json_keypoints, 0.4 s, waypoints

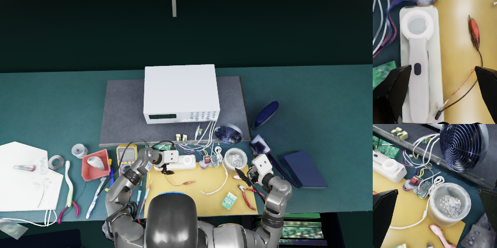R 252 -257 220, 70 48 -53, 56 -83 -2, 82. L 293 25 87, -4 -56 -82, -100 5 2, 67. Camera 22 -18 1067, 43 -2 -90, -4 -100 0
{"right": {"points": [167.6, -314.7, 283.6, 223.1, -214.8, 220.9, 280.0, -299.2, 219.4]}, "left": {"points": [298.0, 92.6, 186.2, 250.0, 26.9, 87.9, 336.6, 22.8, 86.6]}}

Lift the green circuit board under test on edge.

{"right": {"points": [167.6, -314.6, 283.3, 223.0, -214.7, 220.6, 279.9, -299.0, 219.0]}, "left": {"points": [178.6, 82.1, 158.1, 116.4, 27.5, 60.6, 201.5, 4.2, 59.3]}}
